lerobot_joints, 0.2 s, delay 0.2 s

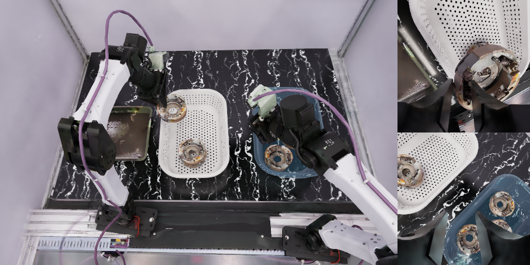R joints 39 64 63 -30 -4 -15, 263 -83 271, 62 59 -51, 76 -62 20, 41. L joints -4 100 97 -71 21 3, 341 225 208, 24 -38 -89, -22 -92 33, 26. Camera -161 -2 973, 47 10 -88, 13 -99 -4
{"right_j1.pos": 39.4, "right_j2.pos": 64.3, "right_j3.pos": 63.0, "right_j4.pos": -29.7, "right_j5.pos": -3.6, "right_j6.pos": -15.3, "right_grip.pos": 47, "left_j1.pos": -4.0, "left_j2.pos": 100.0, "left_j3.pos": 97.2, "left_j4.pos": -70.6, "left_j5.pos": 21.2, "left_j6.pos": 3.3, "left_grip.pos": 30}

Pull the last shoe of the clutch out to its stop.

{"right_j1.pos": 41.0, "right_j2.pos": 61.6, "right_j3.pos": 59.2, "right_j4.pos": -27.2, "right_j5.pos": -4.7, "right_j6.pos": -18.3, "right_grip.pos": 47, "left_j1.pos": 5.3, "left_j2.pos": 99.8, "left_j3.pos": 93.1, "left_j4.pos": -69.1, "left_j5.pos": 22.2, "left_j6.pos": 8.5, "left_grip.pos": 0}
